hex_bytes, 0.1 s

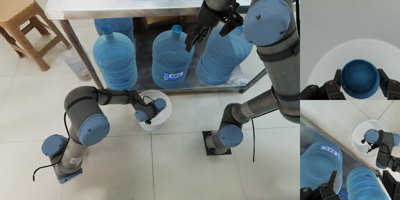R 174 469 460, -14 99 1, -72 -9 -69, 68. L -25 1155 388, -30 95 2, 9 0 100, 57. Camera 1181, 0 90 43, 100 0 0

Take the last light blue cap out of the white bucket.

8008008008008008003A87FD8007F18008008008A9
